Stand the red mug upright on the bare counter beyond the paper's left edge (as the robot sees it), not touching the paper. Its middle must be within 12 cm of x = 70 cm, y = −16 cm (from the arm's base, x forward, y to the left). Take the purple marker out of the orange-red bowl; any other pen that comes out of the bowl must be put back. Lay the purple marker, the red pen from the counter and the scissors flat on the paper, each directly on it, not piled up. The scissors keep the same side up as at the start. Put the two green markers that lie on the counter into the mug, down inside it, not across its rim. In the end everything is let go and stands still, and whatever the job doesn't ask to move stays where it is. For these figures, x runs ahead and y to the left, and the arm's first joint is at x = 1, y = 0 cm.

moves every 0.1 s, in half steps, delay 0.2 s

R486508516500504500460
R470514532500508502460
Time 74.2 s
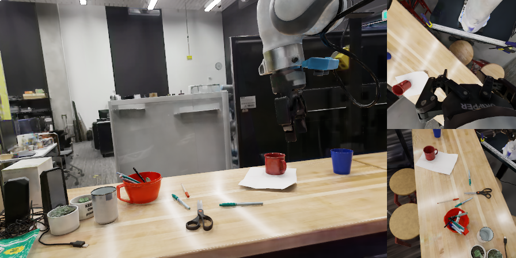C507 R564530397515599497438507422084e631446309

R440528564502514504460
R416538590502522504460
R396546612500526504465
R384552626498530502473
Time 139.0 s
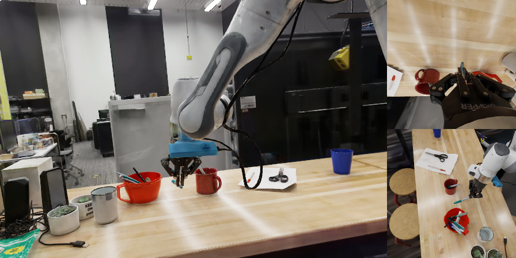C507 R484562446486598517403490480007e570443369

R518380534428544508493
R530408550426546510493
R538428564426546510493
R542452578426550510493
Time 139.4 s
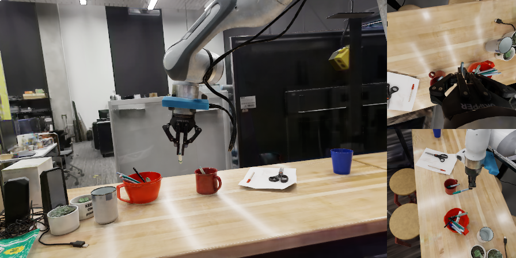C507 R489541450484598487402485510007e575442372

R542468586426550510493
R536484584430548510493
R530492582436542510493
R516496564450532510493
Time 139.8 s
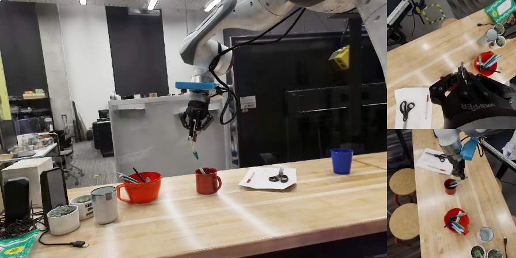C507 R500535462473588460410491542007e574449385

R504494548462522510493
R488488526476512508493
R480478508484504508493
R478472498490500508493
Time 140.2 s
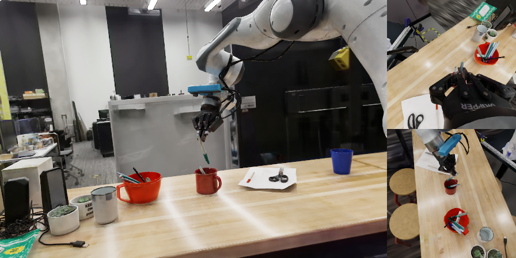C507 R505538471465578448418500557007e574459397

R480470494492498508493
R482472494494500508493
R484476494494500508493
R488482496496500508493
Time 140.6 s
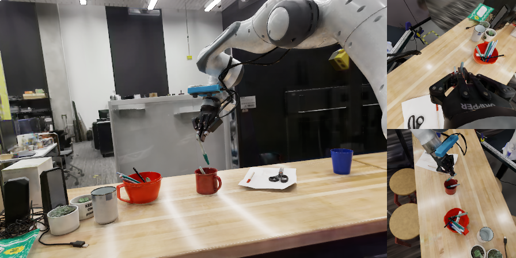C507 R504537472464577447418501557007e574461399

R494490498496500506493
R498496500
hold
hold
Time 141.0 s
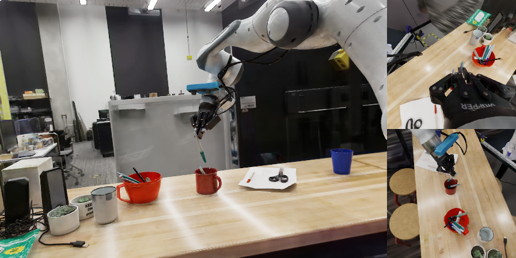C507 R502535471462575445418500557007e574462400

hold
hold
hold
hold
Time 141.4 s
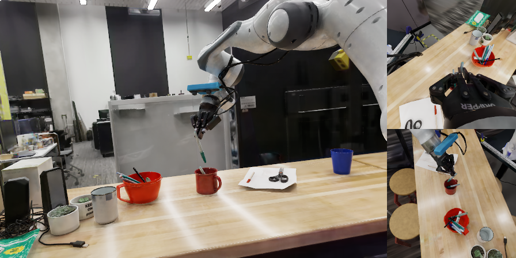C507 R502535472462574445418500557007e574463401

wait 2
R502520498
R502542498
R502570498
R502594500
R500606502
R500608500
R498590500506498502493
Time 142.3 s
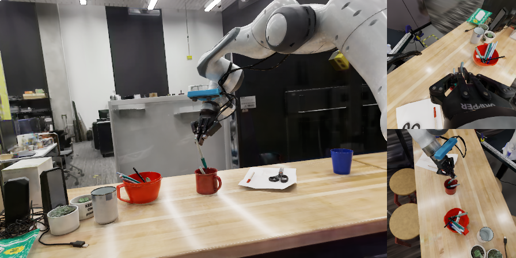C507 R503543471462574444418502557007e573464402

R498572500506498502493
R498552500506498502493
R498542500508500502493
R498528500508500502493
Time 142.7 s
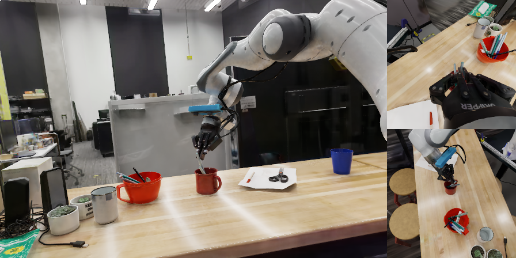C507 R503555471463573443418502557007e572468404

R498520500506500502493
R500512498506500502493
R498512500506500502493
R498512500506500502493
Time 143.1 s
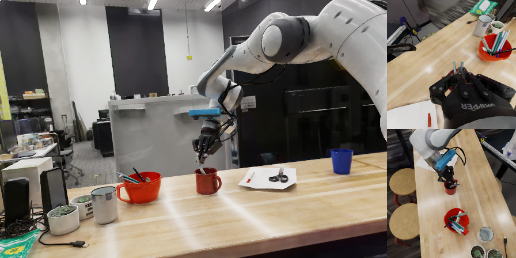C507 R503558472463573443418502557007e571469405

R500512500506500502493
R500510496
R500504494
R502498494
R504492496
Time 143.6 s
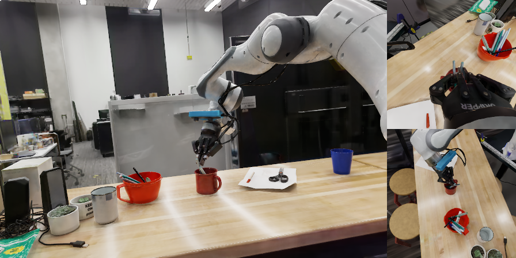C507 R502561472462574445418500557007e571469405

R504492498
R504494500
hold
hold
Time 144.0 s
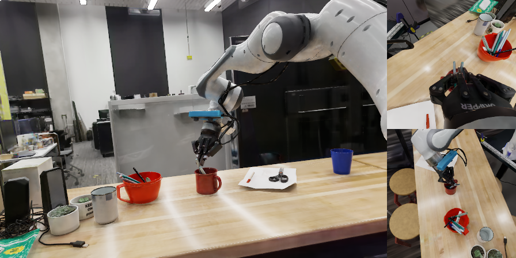C507 R502560471462574445418500557007e571468404

hold
hold
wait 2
R500502502500500500523
R500502502500500500523
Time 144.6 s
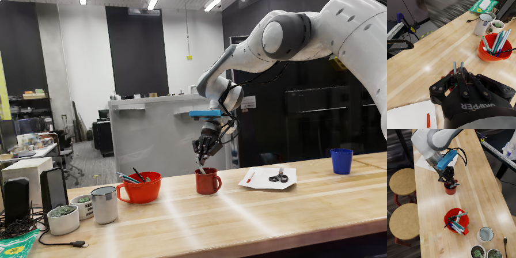C507 R503559471462575445418500557007e571467404

R504482508502496500522
R506464512504494500513
R510450516518478500505
R514440518532462500500
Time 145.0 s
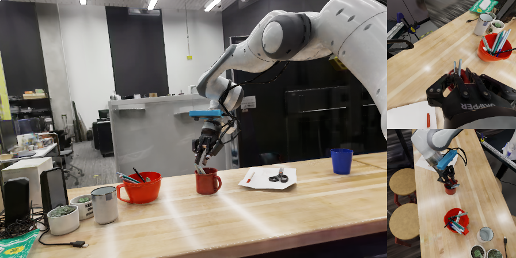C507 R503559472462575446418499557031e571467403

R508448510544446500500
R496458504552438500500
R476472494556436500500
R464486482558434500500
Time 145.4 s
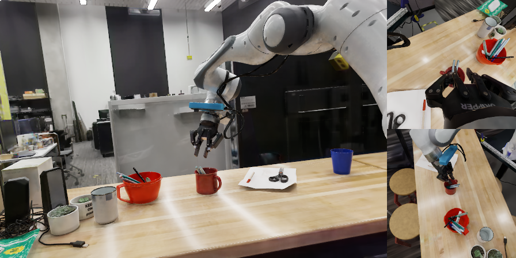C507 R503551474470583454408488537030e571463399

R448494470558434500500
R438498460558434500500
R434498456558434500500
R434500456558432500500
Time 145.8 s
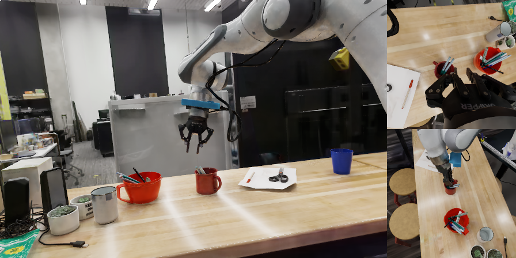C507 R493550473481594473402480500030e567457391

R440500458558432500500
R444500462558432502500
R448498466558434502500
R448498466558434502500
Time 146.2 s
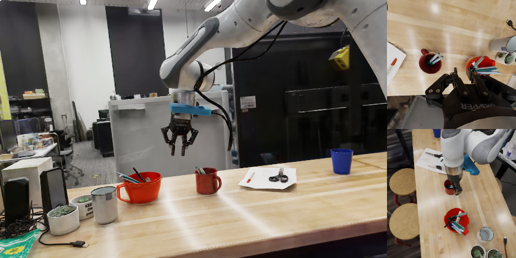C507 R481550467485599496409484463030e566451382

R446496466558432502500
R442496464558432502500
R440494464558432502500
R438494464558432502500
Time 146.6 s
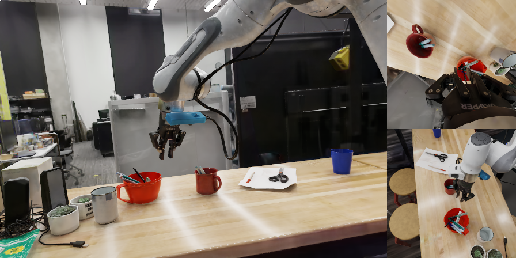C507 R471551463480596520426499432030e565448376

R434494464558432502500
R432494464558434500500
R424496466558434500500
R416500468556434502500
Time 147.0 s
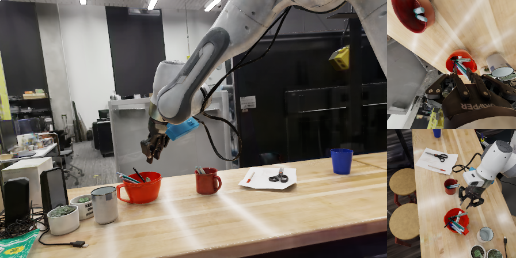C507 R460551458468586539453521414030e563447372

R412510474556436504500
R412518480556436504500
R418524490550442504500
R418526496546448502500
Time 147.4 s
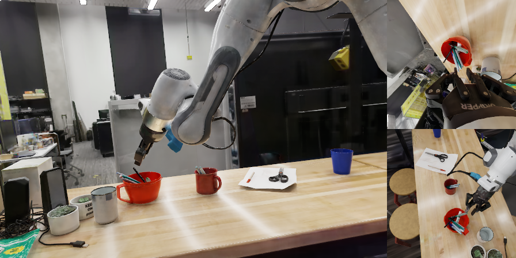C507 R450550454451572549482546413030e556450368

R420530508532464500500
R426534518522478498500
R442526520514488498500
R456516518510492498500
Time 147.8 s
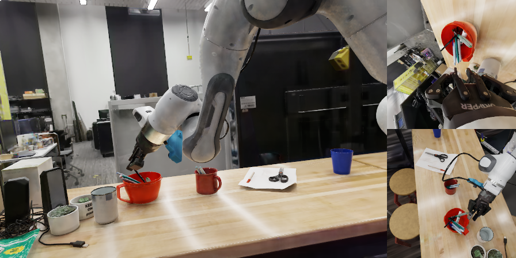C507 R443553452441564549497559419030e545457363

R468508514506494500500
R476504512504496500500
R480506510
R482508510
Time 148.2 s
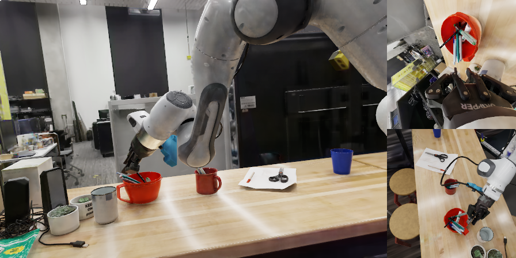C507 R440554453440563550499562421030e541461363

R484510506
R486510502
R490506500
R496502498
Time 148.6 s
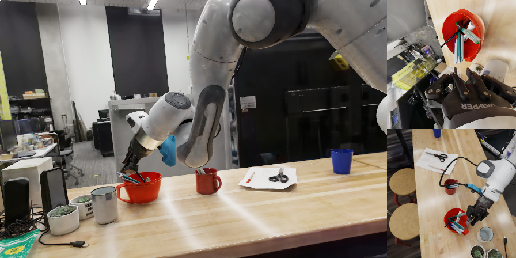C507 R438555455440562550499563422030e540462364

hold
R502496498
R502496498
R502498498
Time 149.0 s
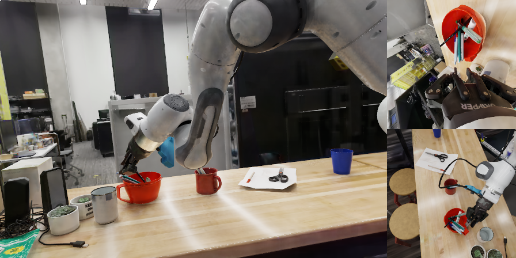C507 R437555455439562550500563422030e539463364

R502498496
R502498496
R504498498
R504498498
R504498498
R494508508500502500486
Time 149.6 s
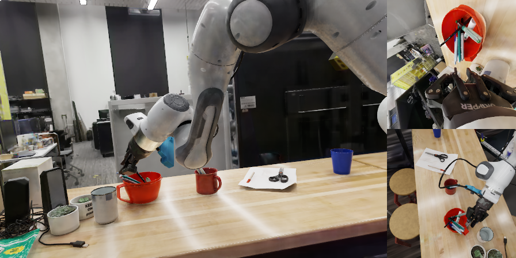C507 R437555455439562550500563422030e539464364

R486518520500502500486
R478526528500504500489
R474532536
R472536538
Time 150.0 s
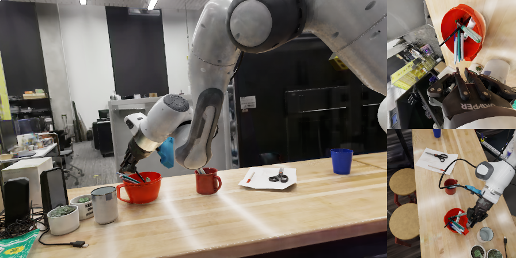C507 R436556455439562549499562421016e539464366

R470536534
R470534530
R472530526
R480524524
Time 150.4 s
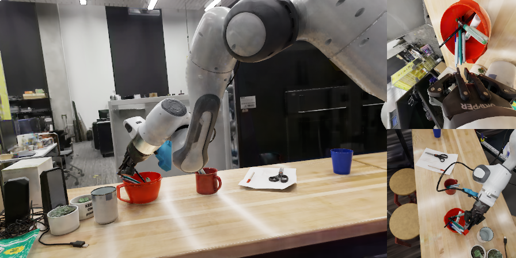C507 R434559459439562549499562421016e538468369

R486520520
R492518518
R494516514
R494514512
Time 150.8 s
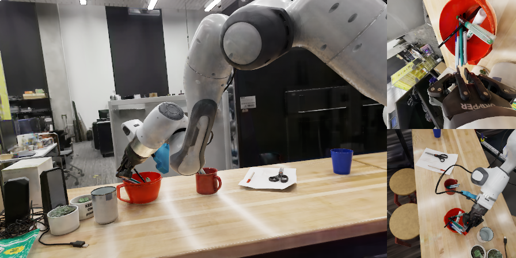C507 R432561460439561549499562421016e537470371

R494514510
R494512510
R494512508
R496508506
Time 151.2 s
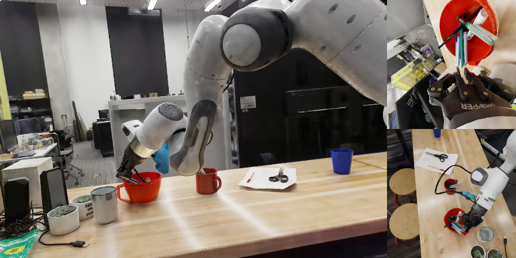C507 R432562461439562550499562422016e537471371

R498504504
hold
hold
hold
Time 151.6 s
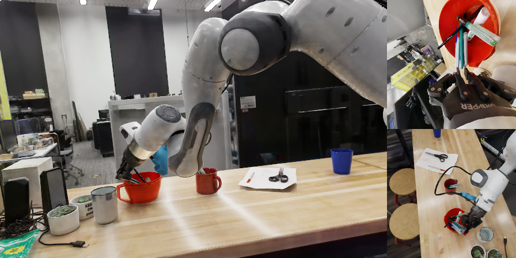C507 R431563461440562551499563422016e536472371

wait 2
R502500500500500500484
R502500500500500500484
R494488492500500500487
R488474484500500500491
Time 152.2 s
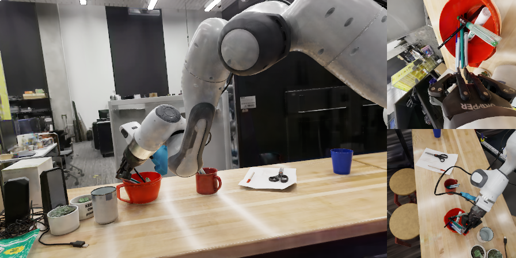C507 R431563462440562551498562422011e536472371

R478452472500500500491
R468430460500500500491
R460414446
R456404436
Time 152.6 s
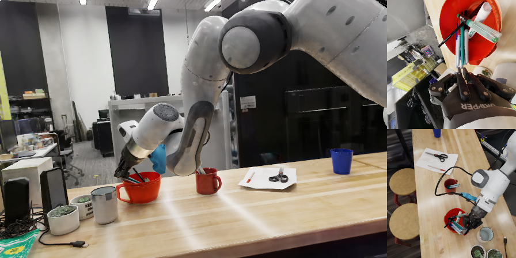C507 R428559460440562551497562422009e537470370

R458408432
R462414432504496496491
R472418444504494494491
R480420454504494494491
